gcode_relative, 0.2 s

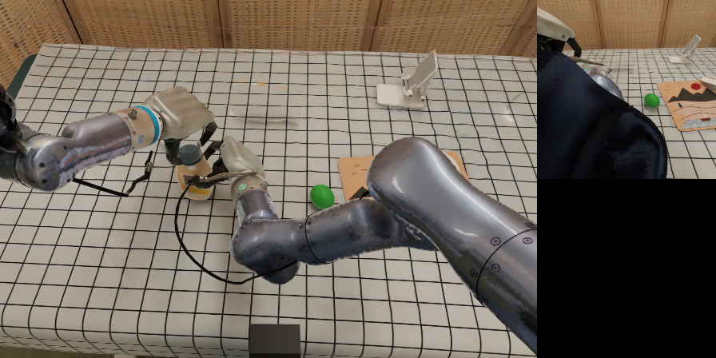R 441 161 74, 5 93 -38, 99 -8 -7, 36, tips -14 97 116, -32 129 141, -36 80 97, -44 81 71, -62 81 66. L 441 168 137, -5 3 -100, 80 -60 -5, 43, tips 1 93 124, 19 128 147, 22 76 85, 36 79 71, 53 80 66. Camera 8 -1 699, 56 4 -83, 5 -100 -1

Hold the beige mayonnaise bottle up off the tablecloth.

T1 G91 G1 X0.0 Y0.0 Z0.0 A0.0 B0.0 C0.0 S0.0
T2 G91 G1 X-0.2 Y0.4 Z-3.0 A-0.2 B0.6 C-8.2 S0.0
